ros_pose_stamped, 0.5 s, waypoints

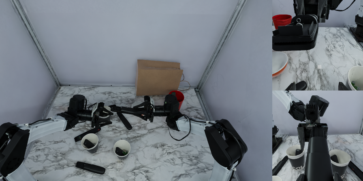R 342 -44 238, 1 100 -2, 100 -1 -1, 35. L 325 90 193, -1 -98 -21, -100 0 4, 54. Camera -88 -29 853, 68 -2 -73, -1 -100 2
right_pose: {position: {x: 0.3423, y: -0.0438, z: 0.2379}, orientation: {x: -0.510, y: -0.501, z: -0.493, w: 0.496}}
right_gripper: {position: 0.0354}
left_pose: {position: {x: 0.3250, y: 0.0900, z: 0.1927}, orientation: {x: 0.561, y: -0.541, z: 0.431, w: 0.455}}
left_gripper: {position: 0.0538}

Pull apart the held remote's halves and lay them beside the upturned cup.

right_gripper: {position: 0.0000}
left_pose: {position: {x: 0.3439, y: 0.0681, z: 0.2173}, orientation: {x: 0.511, y: -0.483, z: 0.491, w: 0.515}}
left_gripper: {position: 0.0537}
